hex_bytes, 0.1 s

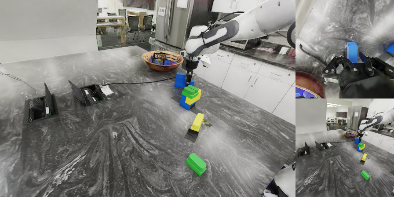R 286 452 830, 2 100 -1, -27 0 -96, 59. Camera 488, 2 58 82, 100 -4 0

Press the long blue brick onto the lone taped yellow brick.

806803802800800800511
